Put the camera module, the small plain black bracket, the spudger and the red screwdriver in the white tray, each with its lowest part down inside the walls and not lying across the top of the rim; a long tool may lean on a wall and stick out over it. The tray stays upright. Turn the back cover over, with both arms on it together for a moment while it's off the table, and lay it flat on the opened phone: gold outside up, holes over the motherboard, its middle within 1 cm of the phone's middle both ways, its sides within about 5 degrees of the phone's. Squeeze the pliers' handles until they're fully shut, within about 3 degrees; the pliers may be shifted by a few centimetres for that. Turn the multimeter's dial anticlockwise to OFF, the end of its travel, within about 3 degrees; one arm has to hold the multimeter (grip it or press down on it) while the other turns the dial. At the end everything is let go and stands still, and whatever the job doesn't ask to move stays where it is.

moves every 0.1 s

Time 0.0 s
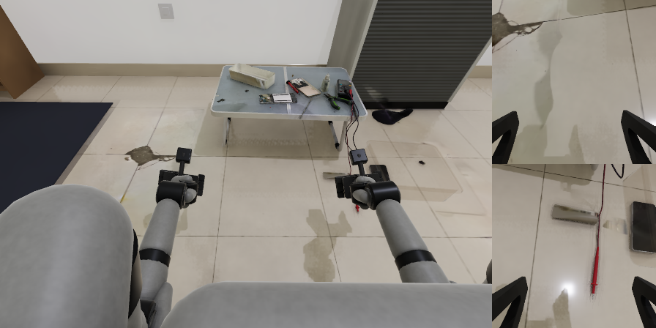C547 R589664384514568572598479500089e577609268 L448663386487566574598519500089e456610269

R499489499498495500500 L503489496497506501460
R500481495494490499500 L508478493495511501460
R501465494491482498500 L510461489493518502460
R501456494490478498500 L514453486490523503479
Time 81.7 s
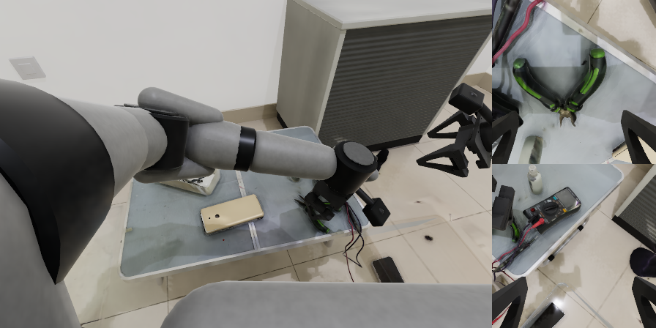C546 R590585346450572549559487579089e610506245 L540620335489599512429501430089e465544309

L499508503
L502504502
L501503501
L502502501
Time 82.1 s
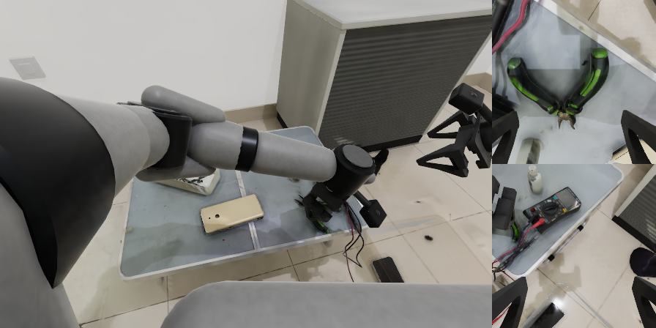C546 R590585346450572549559487579089e610506245 L539622335488598513430501429089e466544309

L502501501
L502501501
hold
hold
hold
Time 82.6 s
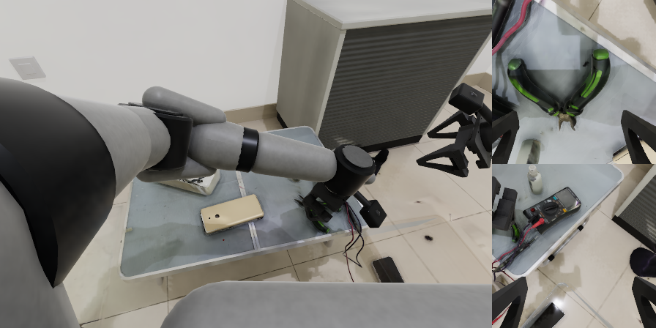C546 R590585346450572549559487579089e610506245 L540623335488598513430501429089e466544309

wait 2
L501503501500498500500
L503505501500497500500
L505508501500495500500
L505510501500493500500
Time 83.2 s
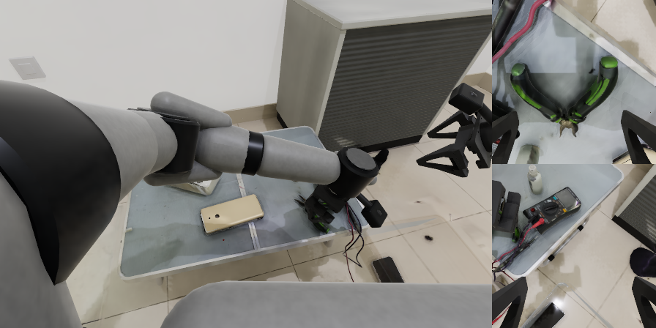C546 R590585346450572549559487579089e610506245 L541625336487598512434500425089e468546309

L503512500500495500500
L501512500
L499510501
L499507501
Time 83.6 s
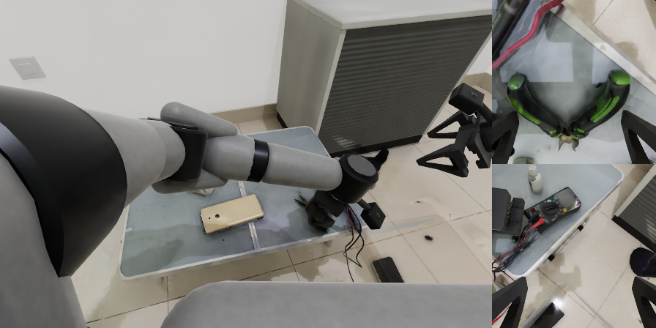C546 R590585346450572549559487579089e610506245 L541629336487599511437500423089e470549308

L499505500
L500504500
L500503500e502496501
Le502496501
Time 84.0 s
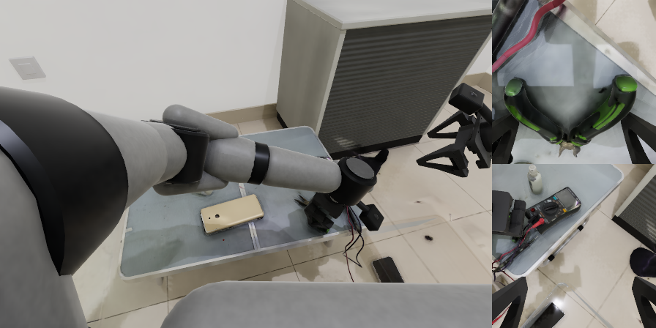C546 R590585346450572549559487579089e610506245 L541631336487598512436501423089e470550308

hold
L499499501
hold
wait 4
L500500500499500500460
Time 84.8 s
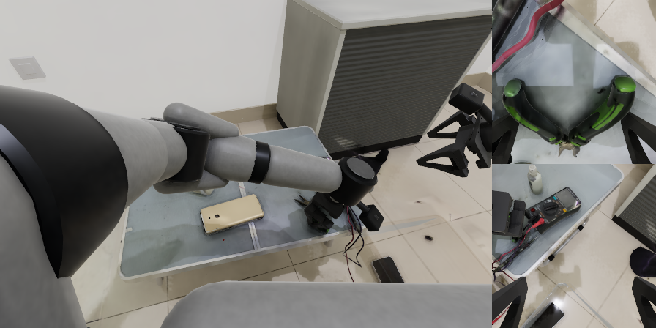C546 R590585346450572549559487579089e610506245 L541631336487598512436501423083e471549308

L500500500499500500460
L500500501500500500460
L500500500500499500460
L500500500500499500460
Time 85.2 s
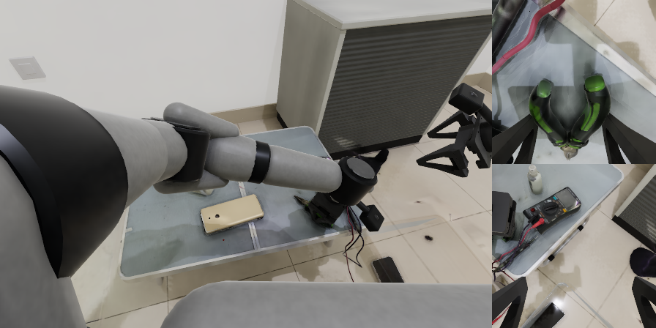C546 R590585346450572549559487579089e610506245 L542631336487598512436501423055e471549308

L500500500500500500460
L499500501500500500460
hold
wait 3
R496504503498502500460 L500500500500500500536
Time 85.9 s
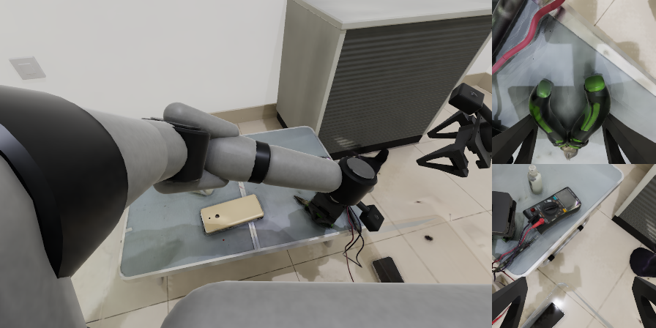C546 R590585346451572549560488579082e610506245 L542631336487598512436501423056e470549308

R492507506497504499460 L500500500500500500536
R487512510495507498460 L501493500500498497532
R478512515495508499468 L502486500499496495512
R475515516494509499484 L504474502499491489500
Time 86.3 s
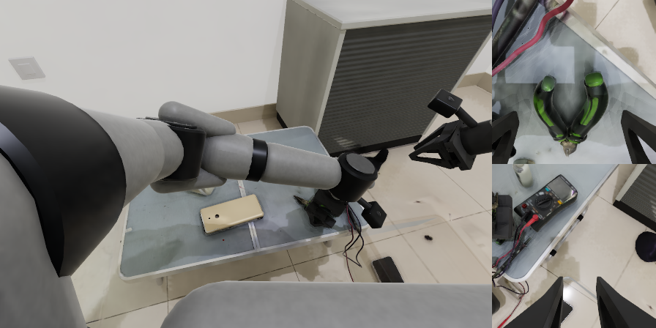C546 R587592349458578547568493573024e611510249 L542627336491599510439503421089e468549308

R475516516493510498495 L504467504499488485500
R474516517493510498500 L504472505499484480500
R474515518494510498500 L504483503498482478500
R474515518494510498500 L503496500496481477500
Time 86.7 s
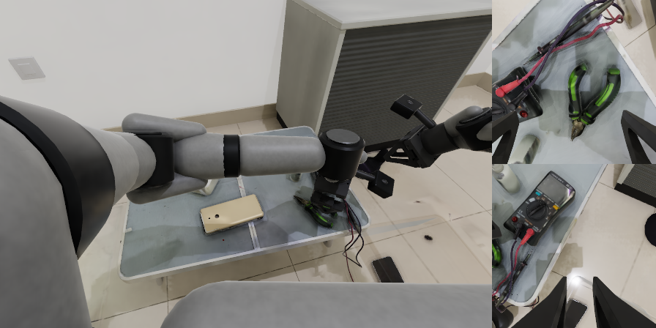C546 R578599354468584544579498562021e612520259 L545616339518598510461516409089e458555306

R476515518493510498500 L504501500496481477500
R475515517493510498500 L505503500497481477500
R475514517493510497500 L505503499496481476500
R474515513493510497500 L506503499496481476500
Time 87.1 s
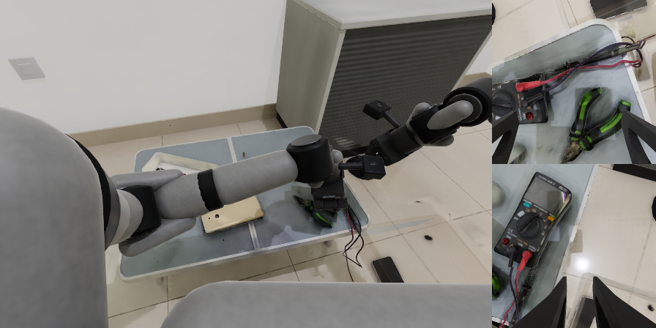C546 R571607360479590538587500549021e609531272 L548615341546587515493521402089e451574296

R473513512493509498500 L505503500496481476500
R473513508492509498500 L507503498496481476500
R474513507492509497500 L507502499496481476500
R473512504491508497500 L509504499496482476500
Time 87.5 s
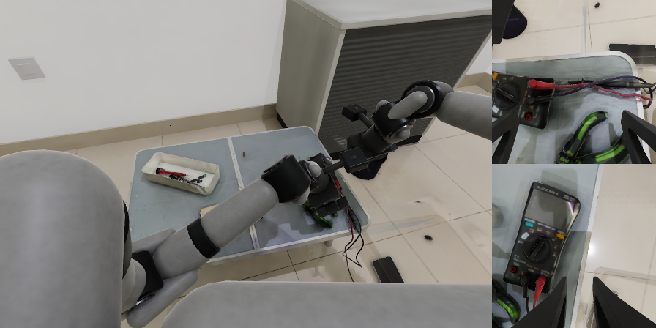C546 R562613362487595528594502535022e601537284 L549617342566571527525513404089e452592278

R473512501491507496500 L508506500497482475500
R477503506494507496500e451453531 L509506500497483477500
R476491516498506497500 L507508499497485480500
R478494511497504498500 L506505501498488484500
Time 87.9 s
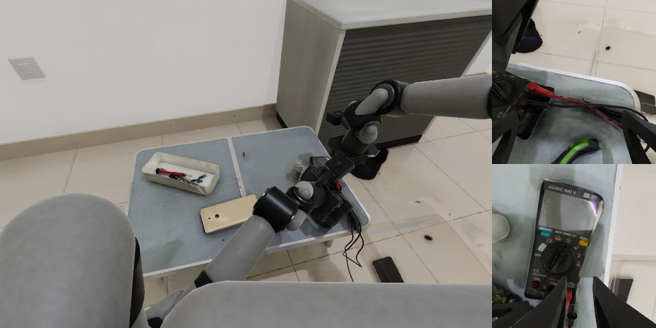C546 R555617363494598519597502524022e585523294 L552620342576551540547499412089e459604259

R483503502496502498500 L503503502499490487500
R490505498497501498500 L502502501499493491500
R492503500498501499500e483493506 L501503501499495494500e505502491
R495499502 L501501502499496496500e502501496
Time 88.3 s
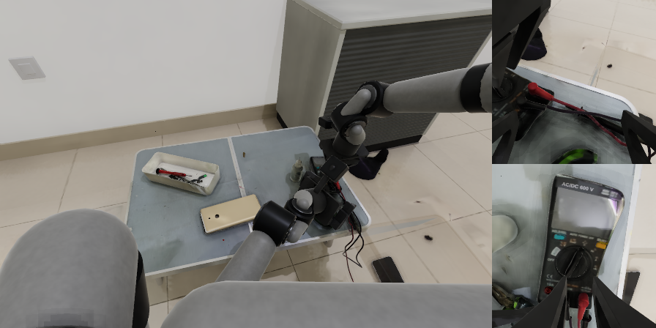C546 R552619362496599514598501522022e578521298 L553621342578542546554492416089e463606252

R495498502500500500500 L500500502500497498500
R496499501 L499499502
R497501500e492496502
Re493496502
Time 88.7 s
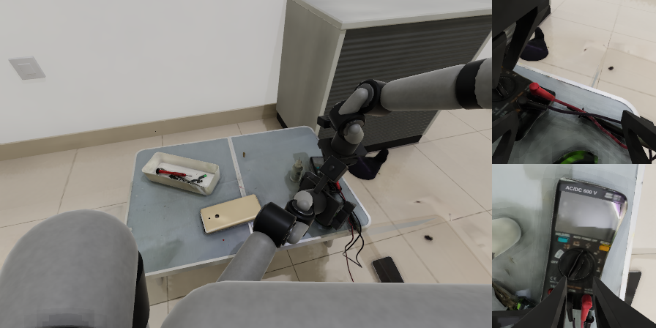C546 R551620362496599513598501521022e576520299 L553621342578542547555492417089e463606252

R498499501
R498499501
hold
hold
hold
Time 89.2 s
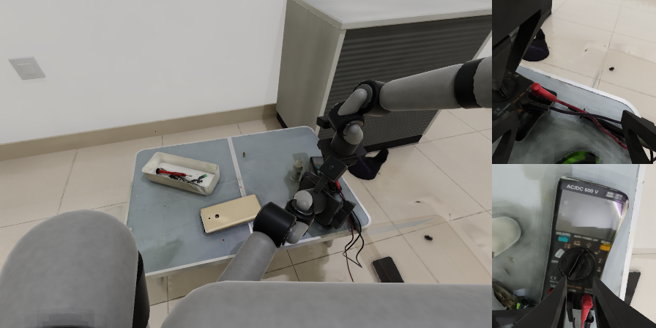C546 R551619362496599513598501522022e576520299 L553621343577541548556492417089e464606251

hold
hold
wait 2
L501500502500499500500
L503501503500498500500
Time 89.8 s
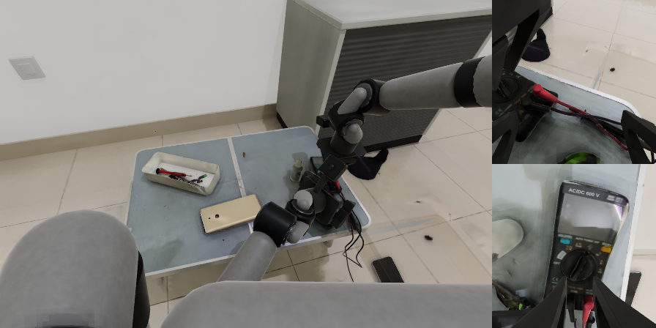C546 R551619363496599514598501522022e575520299 L553620343577541549557492418089e464606251

L503503504500497500500
L503504503500497500500
L503505503500497500500
L504506503500497500500
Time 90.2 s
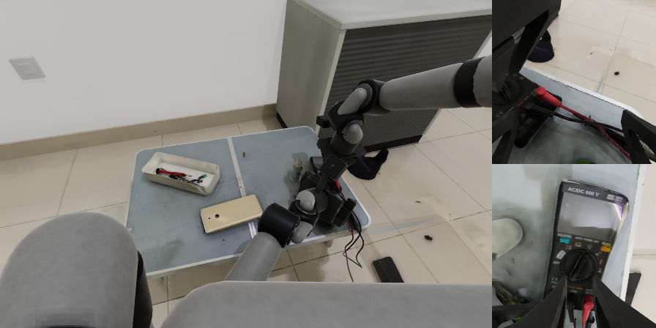C546 R551619363496599514598501522022e575520299 L554622345575540552560491421089e467606251

L502507502
L500506499
L500506497
L499507497
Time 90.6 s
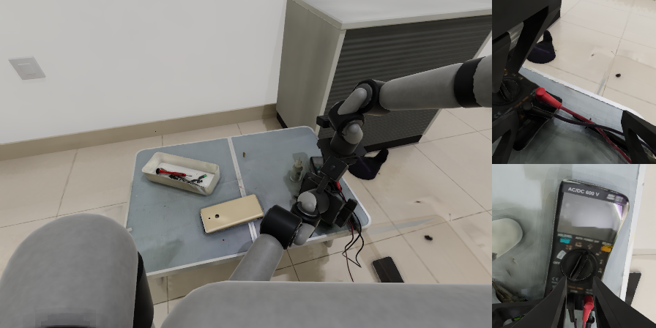C546 R551619363496599514598501522022e575520299 L555622345575539553561490421089e468606251

L498509497
L498510497
L498510497
L497511497
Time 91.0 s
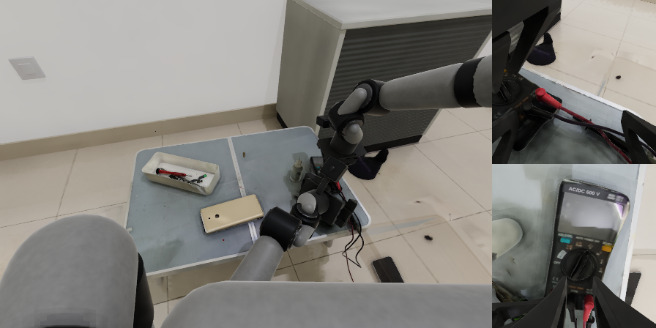C546 R551619363496599514598501522022e575520299 L555622345575538554561491421089e468607250

L497513496
L497514496
L497514496498500503500
L496516495498500503500
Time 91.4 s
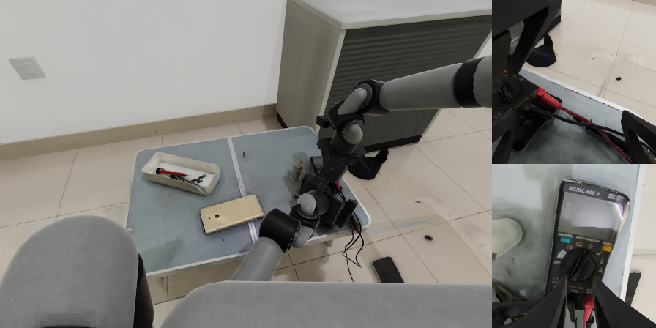C546 R551619363496599514598501522022e575520299 L555622345576537554561491421089e467607250

L496517495498500503500
L495519494497500503500
L495520494497500503500
L495521493497500503500
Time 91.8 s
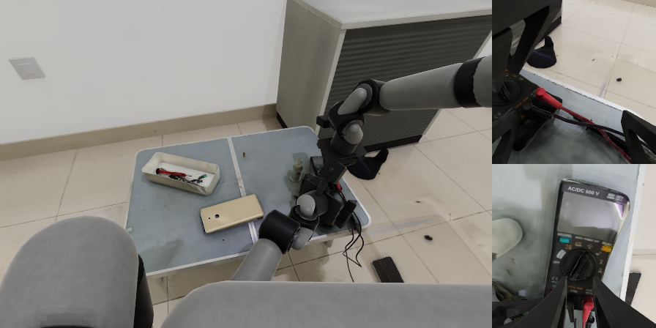C546 R551619363496599514598501522022e575520299 L555622345576535555561491421089e467607249

L495523493497500504500
L495524492496500504500e499500501
L495524492496500504500e499500502
L494525492496501504500e499500502
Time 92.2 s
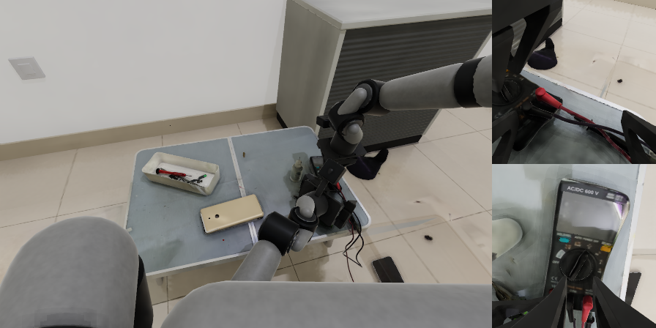C546 R551619363496599514598501522022e575520299 L555622345576534556561492421089e467607249

L494526492496501505500e500500502
L494527492495501505500e501500502
L494528492495500505500e501500502
L493528492495500505500e501500502
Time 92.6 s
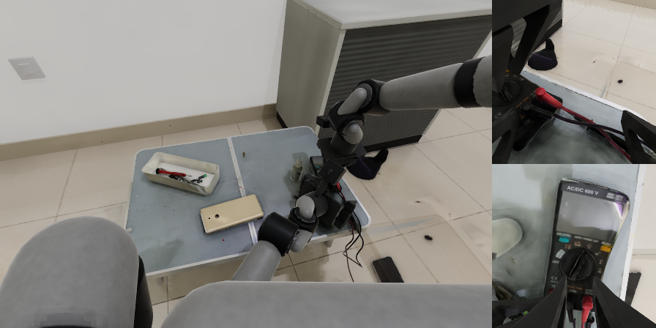C546 R551619363496599514598501522022e575520299 L554622346576534556561492421089e467607249

R499503501500498500500 L494529491495500505500
R498507501500496500500 L494530490494501505500
R499509501500496499500 L493530490494501505500
R500510501e489500504 L493530490494500505500
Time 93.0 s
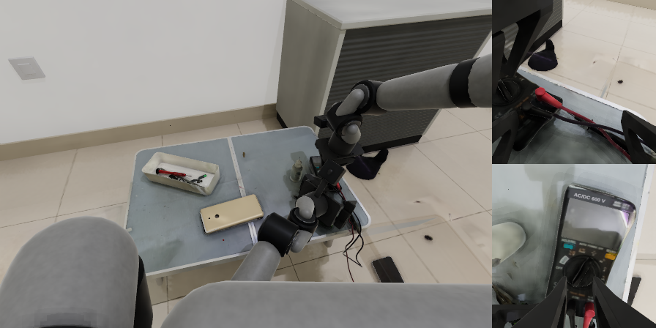C546 R550621364495599514597501525022e574520299 L554622346576533556561492421089e467607249

R501509500e489499503 L493531491494500505500
R498504501 L494531490494501505500
R497501502 L494530490494501505500
L493530490494500505500
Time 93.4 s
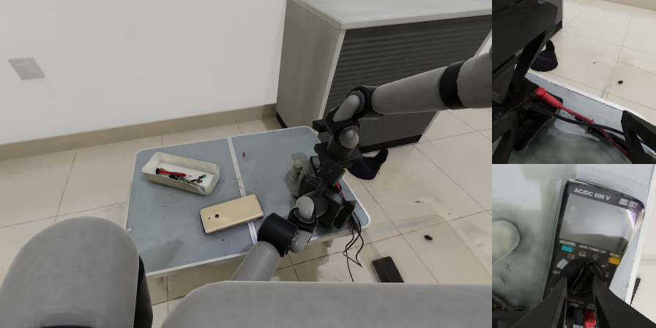C546 R550623363496599514597500526022e572521300 L554622346576533556561493421089e467607248

L493530490494500505500
L494531490494500505500
L494531490494501505500
L494530489493501505500
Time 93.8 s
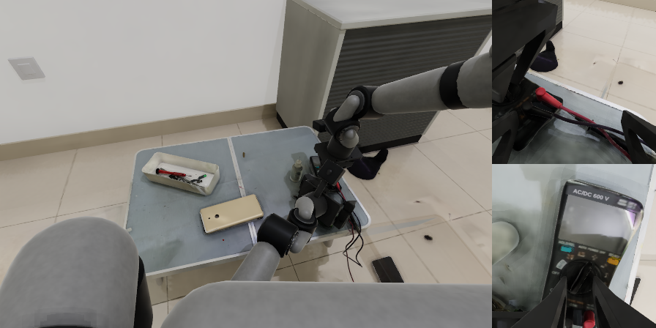C546 R550623364496599514597500526022e572521300 L554622346576532556561493421089e467607248

L494530490493500506500
L493531490494500506500
L494530489493501505500
L494530489494501505500
L493531490494500506500
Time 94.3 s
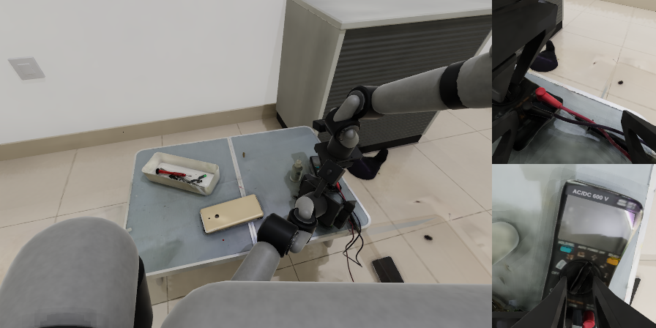C546 R550623364496599514597500526022e572521300 L554622346576533556561492421089e467607248

R500501500500500500478 L493531490494500506500
R500502500500500501478 L494530489493501505500
R500501500500500500491 L494530489493501505500
L494530490494501506500
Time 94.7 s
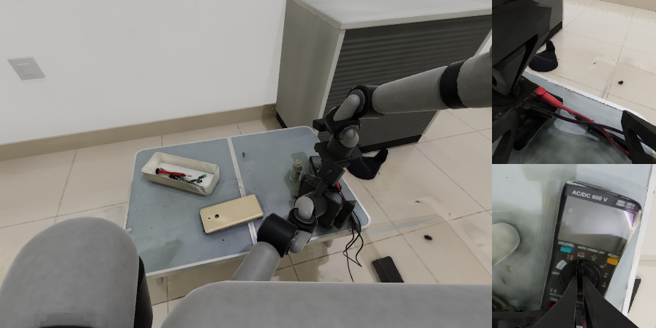C546 R550623364496599514597501525005e572521300 L554622346576533556561493421089e467607248

R500502499 L493531490494500506500
L494531490493500505500
R500502499 L494530489493501505500
R500502499 L494530489493501505500
L494531490494500506500
R500502499 L493531490494500506500
R500502499 L494530489493501505500
R500502499 L495530489493501505500
R500502499 L494531490494500506500
R500501499500495500496 L494531490494500506500
R500499501500490501496 L495530489493501505500
R499499501500484501496 L495530489493501505500
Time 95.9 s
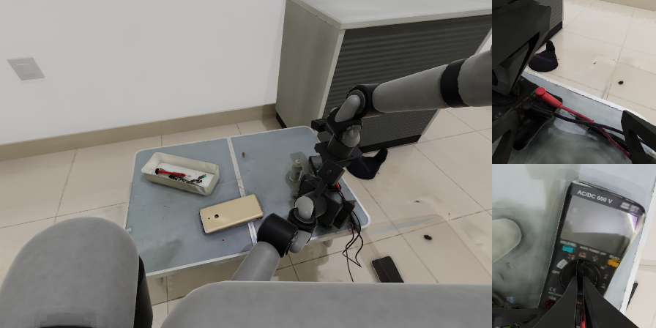C546 R550623364493599513594502534005e571520300 L554622346576533556561493421089e467607248

R499499500500481500496 L494530489493501505500
R499499500500479499496 L494531490494501506500
R500499500501479499496 L494531490494500506500
R500500500501479499496 L494531489493500506500
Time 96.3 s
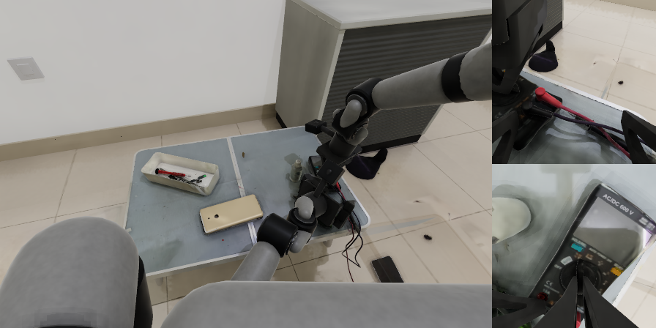C546 R550623364489599511581502559005e570518300 L554622346576533556561493421089e467607248

R500500500501479499496 L494531489493501505500
R500499500500479499496 L495530489493501505500
R499499500500479499496 L494531489494501506500
R499499500500479499496 L494531490494500506500
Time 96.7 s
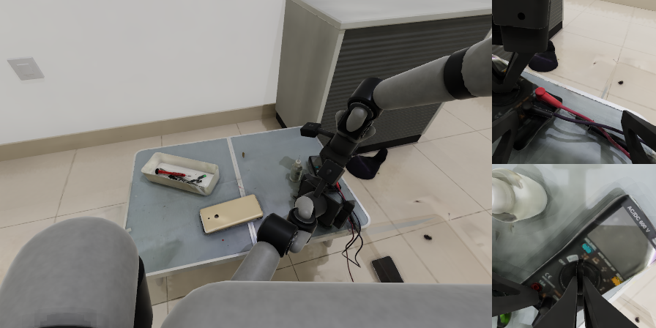C546 R550623364487599508561502579005e569515299 L554622346576533556561493421089e467607248

R499499500500479500496 L494530489493501505500
R499499499500479500496 L495530489493501505500
R498499499500479500496 L494531489494501506500
R498499499500479499496 L494531490494500506500
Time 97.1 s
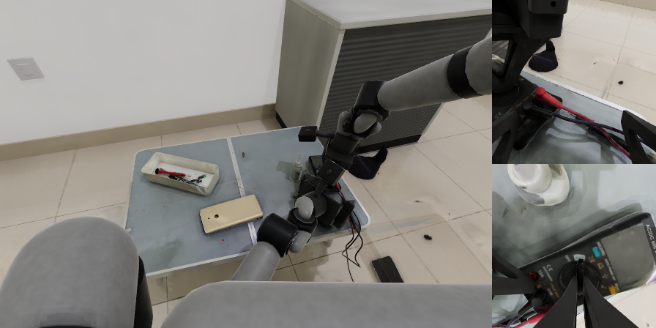C546 R550623364485599504535501594005e569514299 L554622346576533556561493421089e467607248

R498499499500479499496e505500499 L494530489493501505500
R498499499500479500496e506501499 L495530489493501505500
R497498499500480501496 L494530489494501506500
R498498498499483501496 L494531489494500506500
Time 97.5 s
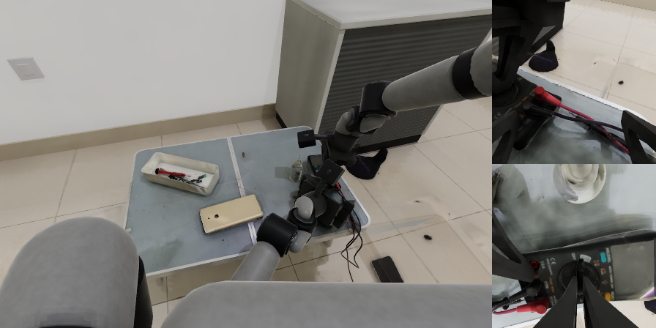C546 R550623364485599501507500600005e570514298 L554622346576533556562493422089e467607248

R500499498499486500496 L495530489493501505500
R500499498499493500496 L495530489493501505500
R500499498 L495531489493501505500
R500499498 L494530490494500506500
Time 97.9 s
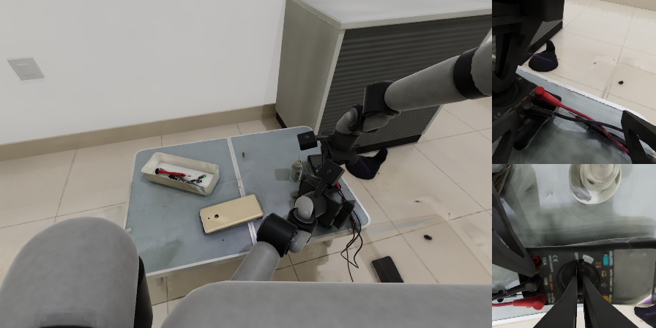C546 R550622364485599499499501600005e570515299 L554622346576533556561493421089e467607248

R500500498 L494531490494500506500
R500500498 L495530489493501505500
R500499498 L495530489493501505500
R500499498 L495530489493501505500
R500500498 L494531489494501506500
L494530490494500506500
L494531490494500506500
R500499501499495500517 L495531489493501505500
R500499503499491500517 L495530489493501505500
R500495504500494500514 L495531489494501506500
R501491504 L495531488494501506500
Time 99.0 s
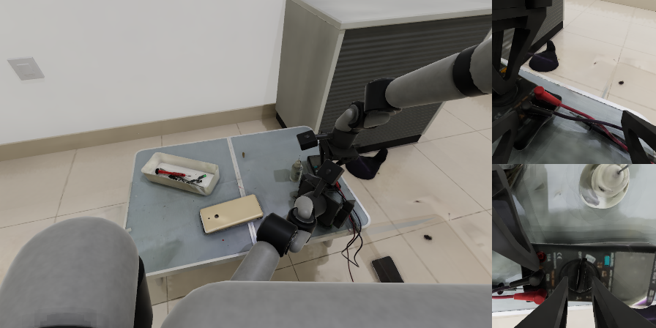C546 R549621364485599496490503599019e569514299 L554622346576533556562493422089e467607249

R502484503 L497517491493501505500
R502478503 L499504493493501505500
R506474504 L501484495495501505500
R511472504 L503465499497501503500
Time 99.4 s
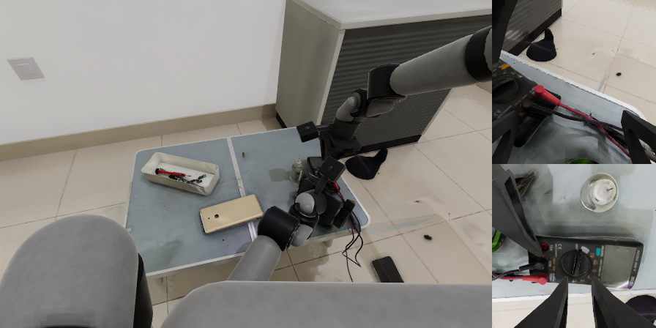C546 R549613364485599496488503599019e570509296 L553621344574541553562490422089e466606250

R515474504e513487489 L496459496
R516478503e514490490 L486459494
R514482505 L483472487
R512486503 L484484484
